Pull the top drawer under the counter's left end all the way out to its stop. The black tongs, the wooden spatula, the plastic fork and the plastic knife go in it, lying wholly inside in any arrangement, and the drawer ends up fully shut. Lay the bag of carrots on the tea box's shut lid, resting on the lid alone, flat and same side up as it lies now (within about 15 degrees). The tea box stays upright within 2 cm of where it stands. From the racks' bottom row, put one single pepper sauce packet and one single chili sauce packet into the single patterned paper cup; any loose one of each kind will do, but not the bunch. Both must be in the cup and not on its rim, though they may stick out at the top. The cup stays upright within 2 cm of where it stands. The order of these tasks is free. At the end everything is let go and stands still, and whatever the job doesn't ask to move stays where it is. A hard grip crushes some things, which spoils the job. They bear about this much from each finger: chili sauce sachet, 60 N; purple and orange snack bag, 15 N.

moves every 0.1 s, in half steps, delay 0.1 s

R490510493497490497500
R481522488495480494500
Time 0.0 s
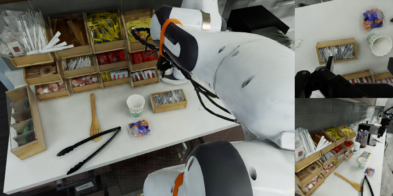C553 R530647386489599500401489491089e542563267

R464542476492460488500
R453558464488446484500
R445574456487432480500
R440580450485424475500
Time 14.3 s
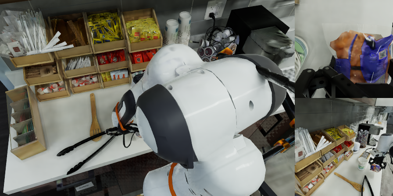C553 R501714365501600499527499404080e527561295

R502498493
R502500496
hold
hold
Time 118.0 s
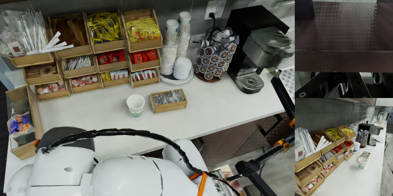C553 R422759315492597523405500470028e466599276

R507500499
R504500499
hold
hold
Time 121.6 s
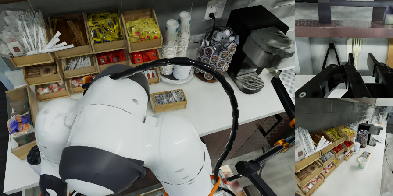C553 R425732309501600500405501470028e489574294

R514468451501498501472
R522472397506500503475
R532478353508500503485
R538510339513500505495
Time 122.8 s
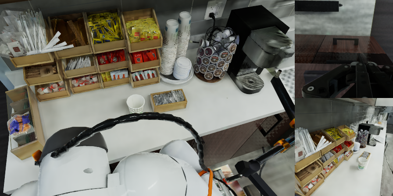C553 R431753276498599512405502470000e477587268

R472516540508500506500
R476502536505500506500
R479494530504498504500
R480494538505498506500
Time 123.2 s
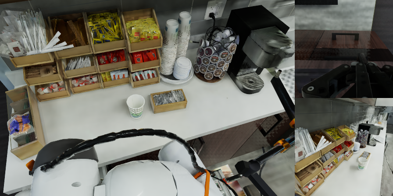C553 R428757281497599515404501471000e473592266

R480494549507496504500
R474494566510496505500
R469494584511496506500
R465492595511496506500
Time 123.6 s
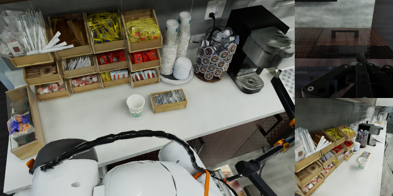C553 R426757285496599516404501471000e472593267

R464492599511496506500
R464490599513496505500
R464490596511496506500
R467490588510496505500
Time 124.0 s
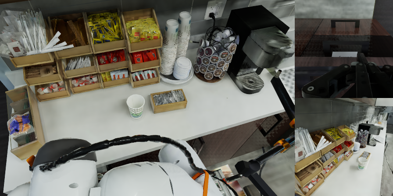C553 R423757296495598521404501472000e470595268

R470490577507494504500
R474490566506494503500
R477490557503494503500
R478488550503496503500
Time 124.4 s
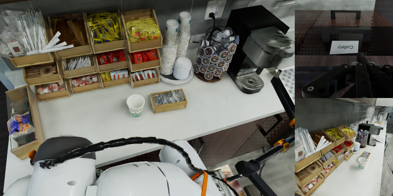C553 R420757304494597524404501472000e469596270

R480488549
R482488539
R485488531503494503500
R486490524503494503500
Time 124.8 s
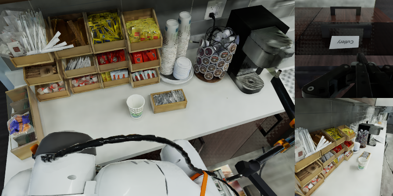C553 R419757308494597524404501472000e468597272

R488490519503494503500
R488490519
R488490519
R489490518
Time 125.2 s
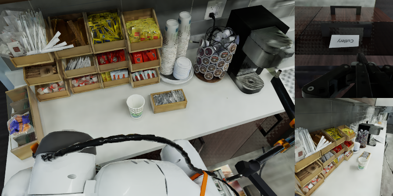C553 R419757309494597524404501471000e468597273

R490490515
R493492510
R496494504
R497496503
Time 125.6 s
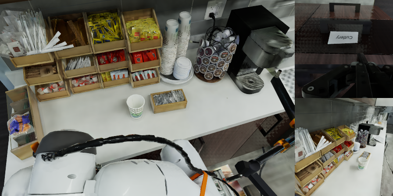C553 R418756311492597525405500469000e468597273

R497496503
R497496503
R497496503
R497496503
R497496503
R497496503
R497496503
R497496503
R505494479497502500500
R513492458496502498500
R521472437492500497500
R533454420489500497500
R539420425485500492500
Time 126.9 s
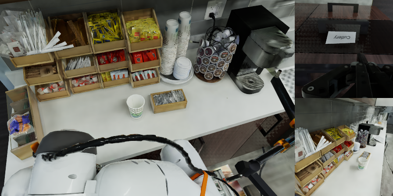C553 R416755309491597524405499468000e469595273

R549392435482498489500
R553370448481498488500
R554356458479496487500
R562348478478494488540
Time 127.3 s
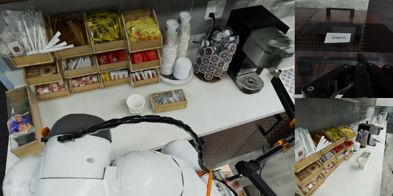C553 R416742305491598520406498467000e478585276

R567346492476490486540
R578354531478488488540
R587362561478486488540
R596376585478484488532
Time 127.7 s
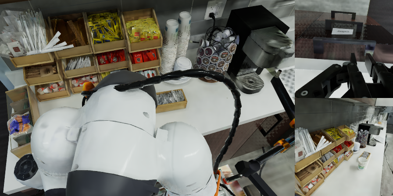C553 R420722311495599512407500463027e496570288

R599388594479484489523
R598406600482484492514
R597420604486486494500
R597442607487488495500
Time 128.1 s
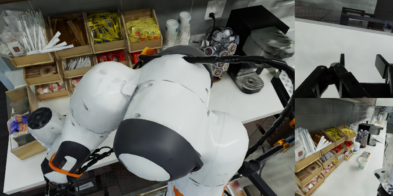C553 R431705333498600506410501457055e514563296

R597456610492490497500
R594468615494492497500
R589472619496492498500
R583476625499494499500
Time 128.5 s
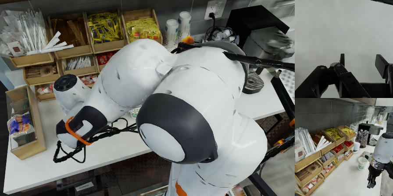C553 R444698356497600505411500454055e524562300

R576478629501498499500
R569484633506504500500
R562490637507508502500
R552500643511514503500
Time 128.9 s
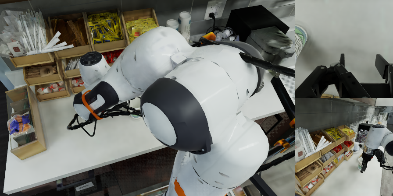C553 R458694380495600509411500454055e526562303

R544510650515520505500
R537518654518524505500
R530526655521526505500
R512532648532528508500
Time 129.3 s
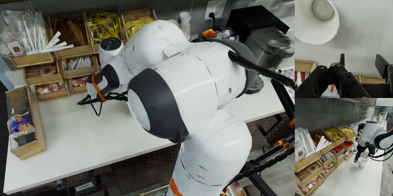C553 R469691405492598519407500464055e521564307

R495538639542528510500
R476552618549524512500
R464562599550520513500
R458570575543516511500
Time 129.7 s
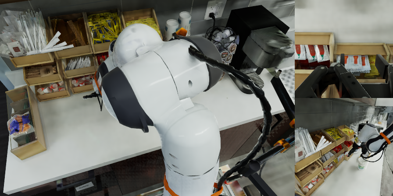C553 R472692428491590543403501477055e509569314

R460572559536512510500
R463560534521508508500
R468544513510506507500
R472530499501506507500
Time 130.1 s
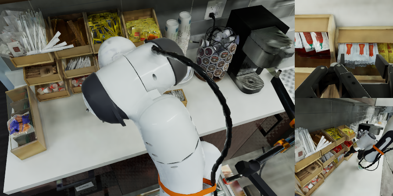C553 R470699438490579561402503481055e498578322

R472518491497504508500
R472514485496504507500
R475516482496504507500
R478516482494504505500
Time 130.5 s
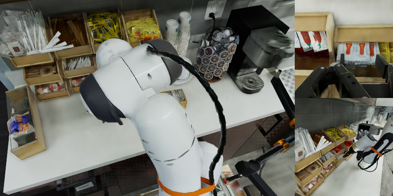C553 R469700439490578562402502482055e496580324

R485514487
R496510493
R503508497
R506504500
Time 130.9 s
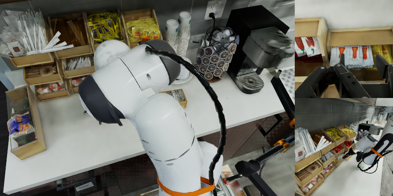C553 R466702437489578561401500483055e496580324

R504502499
hold
hold
hold
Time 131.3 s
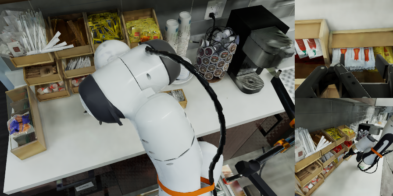C553 R467702437490579560401500483055e496580324

hold
R495506513
R495516524503500500500
R493524534
R494532541504502499500
